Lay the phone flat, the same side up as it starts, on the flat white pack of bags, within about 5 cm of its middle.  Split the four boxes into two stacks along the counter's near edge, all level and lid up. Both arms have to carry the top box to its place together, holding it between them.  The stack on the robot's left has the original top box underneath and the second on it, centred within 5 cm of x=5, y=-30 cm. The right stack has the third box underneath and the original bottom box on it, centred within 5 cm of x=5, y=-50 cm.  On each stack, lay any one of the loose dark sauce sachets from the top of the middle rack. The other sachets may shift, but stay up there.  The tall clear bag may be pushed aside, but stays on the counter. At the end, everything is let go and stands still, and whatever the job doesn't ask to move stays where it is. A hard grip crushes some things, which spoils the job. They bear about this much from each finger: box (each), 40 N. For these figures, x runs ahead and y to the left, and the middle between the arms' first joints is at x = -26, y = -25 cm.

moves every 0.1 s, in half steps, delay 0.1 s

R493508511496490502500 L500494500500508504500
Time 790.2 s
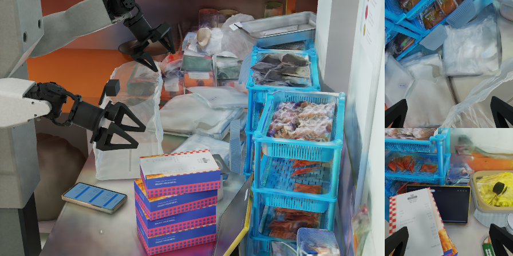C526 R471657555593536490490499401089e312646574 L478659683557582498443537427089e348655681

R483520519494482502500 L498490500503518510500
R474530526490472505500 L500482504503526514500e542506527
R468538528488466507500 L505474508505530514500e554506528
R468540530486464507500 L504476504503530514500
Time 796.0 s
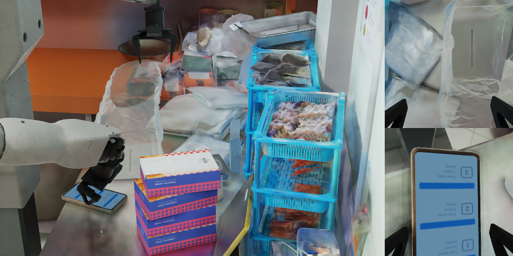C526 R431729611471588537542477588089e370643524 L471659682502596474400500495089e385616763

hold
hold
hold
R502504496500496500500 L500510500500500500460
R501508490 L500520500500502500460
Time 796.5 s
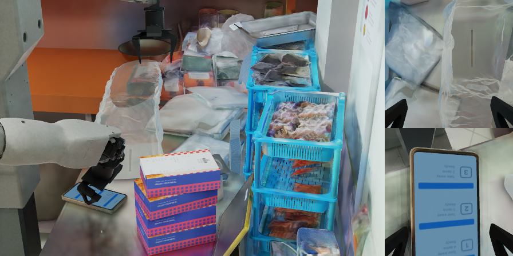C526 R431729610471588537541476588089e370643524 L471659682502596474400501495074e385616763

R503512492 L498532498500502500473
R502514498 L500536498500500500494
R500514504498498500500 L496542496
R503508512496498502500 L496544496
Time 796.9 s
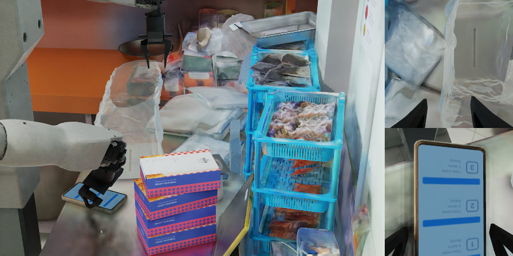C526 R432732609470588536540477589089e371643525 L471665682502597474400501495046e384617762

R505504516492500503500 L496540496
R509502513492500503500e523502512 L496534496
R505502510e519500507 L498524496
R506502506492502503500 L498520498e489520485
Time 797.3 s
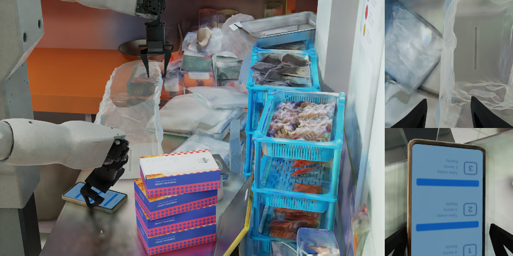C526 R432733612468589533539481590089e373644528 L471671682502597474400500495046e383620760

R508504503488502503500 L498518498e489520483
R505500510494500502500 L494516494
R505500512494500504500 L496508496
R503504508490502505500 L496502498
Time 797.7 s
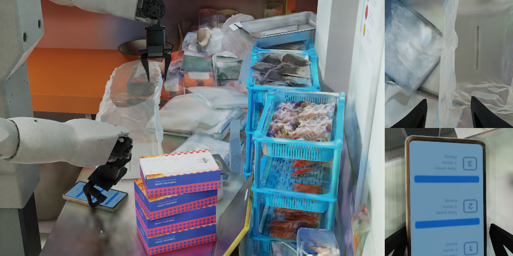C526 R433733613466590528540487591089e376645530 L471674682502597474400501495046e381622758

R505506508488502505500 L498502498
R503504510488500505500 L498502496
R500506506486500507500 L498502496
R502506506488500507500
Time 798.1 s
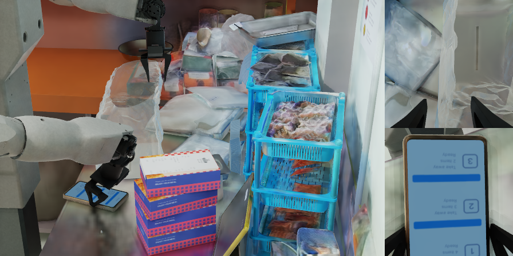C526 R433734613463591520541497591089e378646534 L471674682502597474400501495046e381622758

R502504506494500502500
R502500504
hold
hold
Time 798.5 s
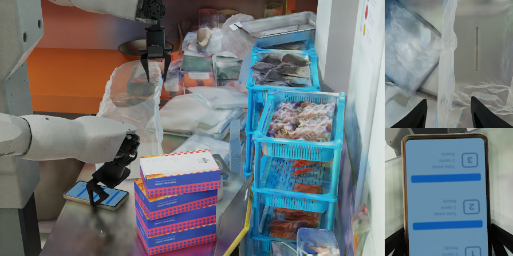C526 R434735614462591517541500591089e380647536 L471674682502597474400501495046e381622758

hold
R498502500498502500492 L500500500500500500492
R498502500498502500492 L500500502500500500492
R498500500500500500485 L498500500500500500485
R500500498500500500492 L498500500500500500485
R500500500500500500492 L500498500500500500485
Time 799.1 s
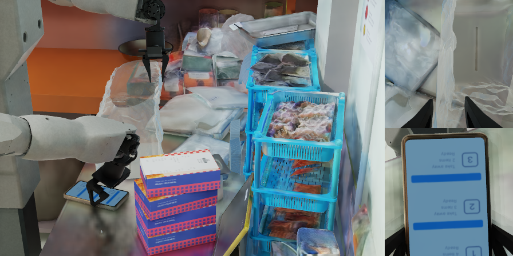C526 R434735614462591517541500591088e380647536 L471674682502597474400501495025e381623758

R500500502500500500492 L500500500500500500485
L502498500500500500487
L500498500500500500490
L500498500500500500493
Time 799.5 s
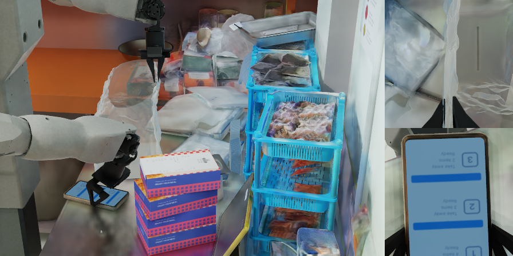C526 R434735614462591517541500591088e380647536 L471674682502597474400500495004e381623758

hold
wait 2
R502494500
R502488502 L500498500
R507476508
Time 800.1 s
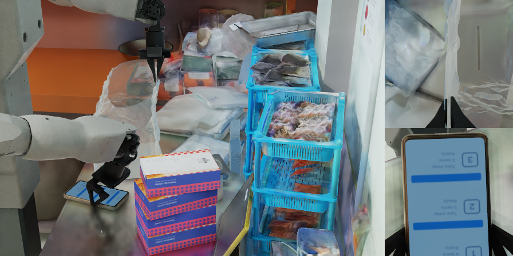C526 R434735614462591517541500591088e380647536 L471674682502597474400500495003e381623758

R509464511 L500498500
R515446515 L500498500
R521434514 L500496500
R523424516
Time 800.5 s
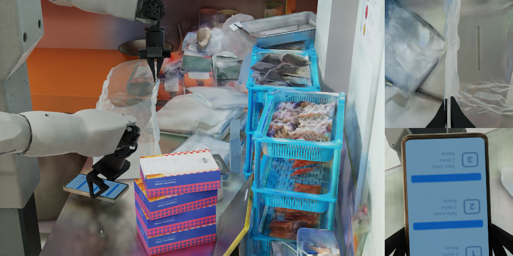C526 R435726616461591516541501591088e381646535 L471674682501597474400500495003e381623758

R521422516e532482477
R517432513e536478475 L500496500
R521442506 Le496508494
R522450504 Le495508492
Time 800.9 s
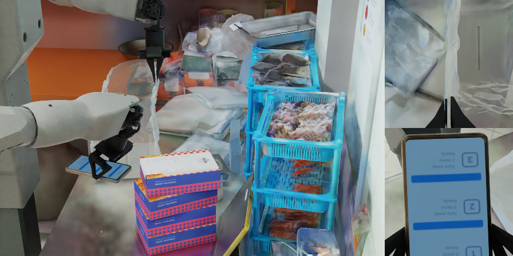C526 R438714619462591517541501591088e386643532 L470673682501597474400499495003e381623758

R513458509e533482483
R507466512e537478481 L498502496
R514468505
R520476498
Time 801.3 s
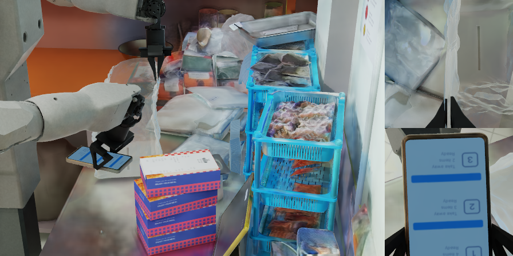C526 R438708620462591516541501591088e390641529 L471673682502597474400500495003e381623758

R510482503
R503482508e529480486
R503478510e537476481
R517472507
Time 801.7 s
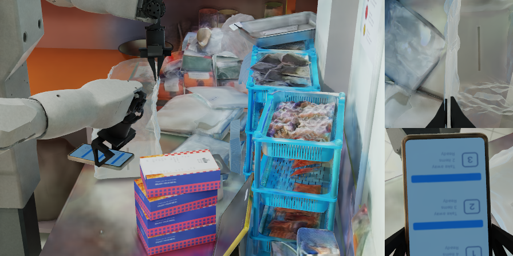C526 R437706621460590516540502592088e393639528 L471673682502597475400501495003e381623757

R526474502
R512484503
R500490506e519486491
R498494504e517486491
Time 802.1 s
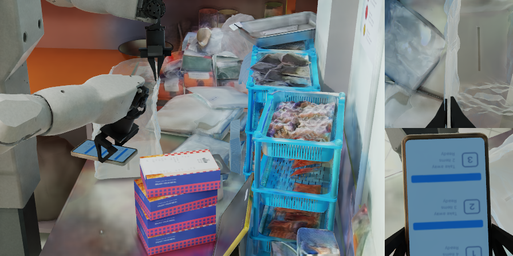C526 R440704621461591516541501591088e396637526 L471673682502597475400501495003e381623757

R508490501
R512490499
R506492502
R500496504
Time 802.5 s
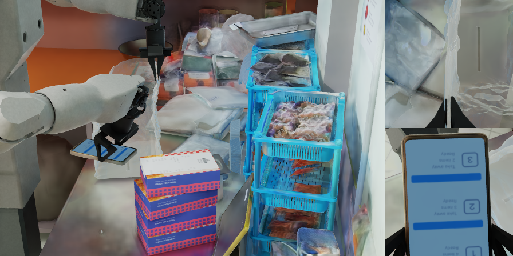C526 R440703621462591517541501591088e398636526 L471673682502597474400501495003e381623757

hold
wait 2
R517500511500508500490 L487498515
R532500524502518500490 L474498528
R551500536502528498490 L457500541
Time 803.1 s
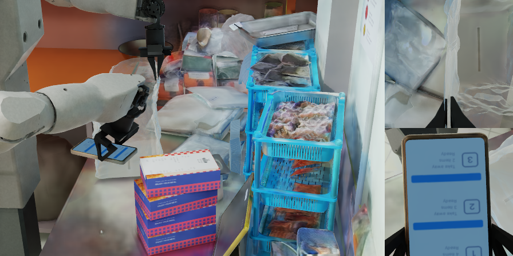C526 R443703622462591518546501589088e399636527 L471672685504597474400502494003e378621759

R560500546504532498490e526502530 L446502550
R562500553506532498490e527504534 L440506553500502506497
R566496551504532496490 L442508553500504506497
R564498547502532498490 L461506563e446464528
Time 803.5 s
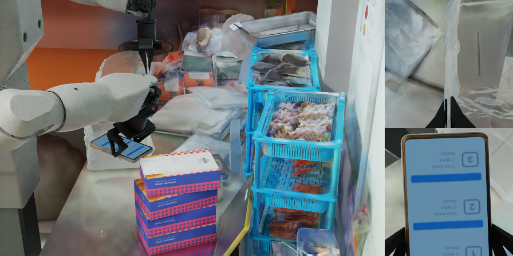C526 R455703630469591528565498576088e403637533 L461672694501596473400500495003e369614766

R558502546502530500490 L469502571502504500497e450464526
R556502546504530500490 L475506570
R555502544504532498490 L479510572502506502497
R555502544502532500490 L487508573502508502497
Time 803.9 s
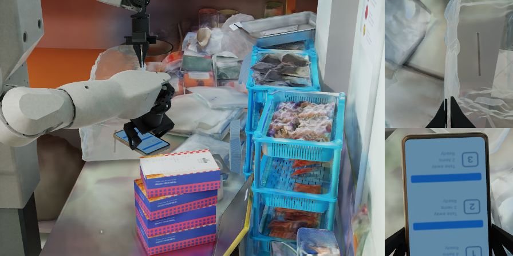C526 R468703638479591536581495559088e405639541 L457671708501596473400500499003e361608771

R552504546502530500490 L496508577502508500497
R552504548502530500490 L504504576502510500497
R554504546502530500490 L504506574502512502497
R554504546502530500490 L508504574502514500497e497482510
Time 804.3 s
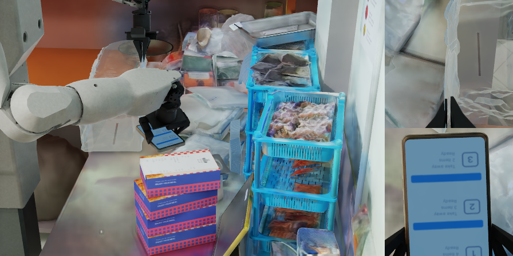C526 R480704646488590541592494539088e408641550 L457672722499596473400501506003e358602774

R554504546504532500490 L510504573502516500497e501486508
R554502548504532500490 L511504569502516500497
R552504548502530500490 L515504567502518500497
R548506551502530500490 L514506553502516500497
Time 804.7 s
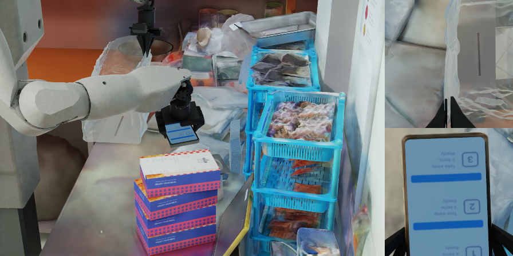C526 R492704654499590544598493517088e410642561 L459672735496596472402501519003e359598776

R550508550504530500490 L513510543504512500497
R550518546504528500490 L510504523504506500497
R543532543502526500490 L505502512
R531548540502518502490 L502500506
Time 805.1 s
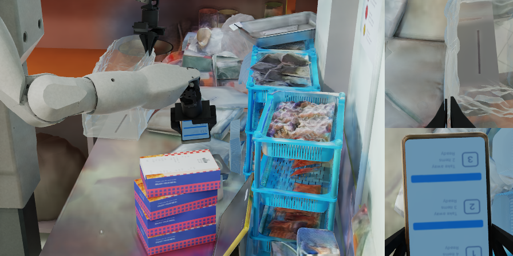C526 R504707662511589545599490495088e411641574 L461673740494596473403501524003e361596777

R523560534502514502490 L502500504
R512562523500506502490 L502500504
R505556516 L502500504
R505538510 L500502504
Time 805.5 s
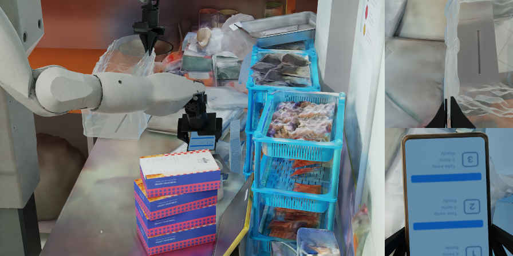C526 R507720665512589544599492489088e413640584 L461673740494596473403501525003e361596777

R507530508 L500502504
R505526508
R503524508
R501518508
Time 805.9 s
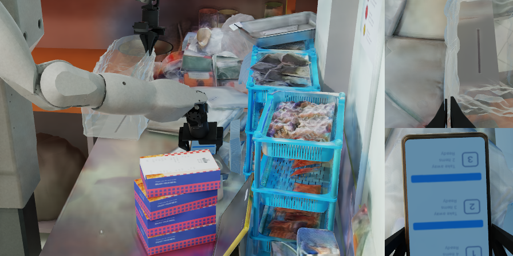C526 R507726666512589544599492489088e415639588 L461673740494596474403501524003e361596777

R501514508e512492503
R503510508e514490501
R506510502
R510512497
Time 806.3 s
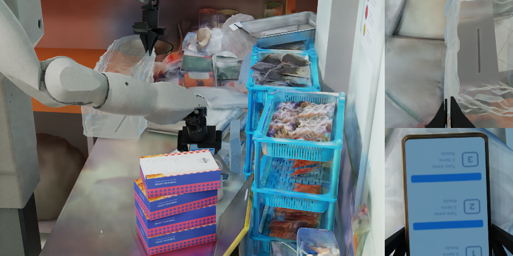C526 R507729666512589544599492489088e416637590 L461673740494596474403501524003e361596777

R504514502
R499506508
R499500508
R496502502
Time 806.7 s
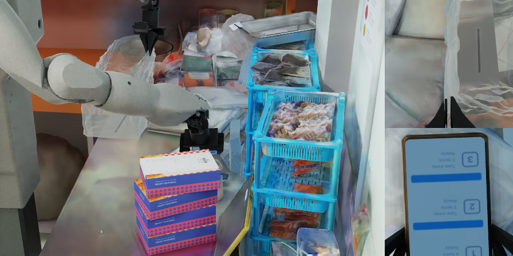C526 R508730667512589544599492489088e417636591 L461673740494596474403501524003e361596777

R496502502
R498502502
R498502502
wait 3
R498502500500502500514 L500500500500500500540
L500498500500500500540
L500498500500500500531
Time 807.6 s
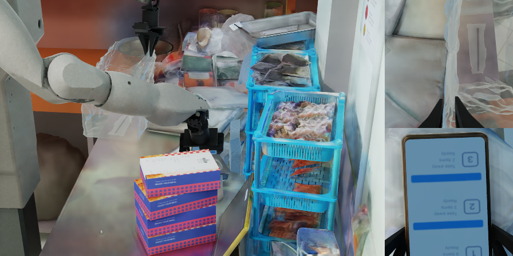C526 R508730667513589544599491489089e417636592 L461673740494596474403501524033e361596777

L500500500498500500511
hold
hold
hold
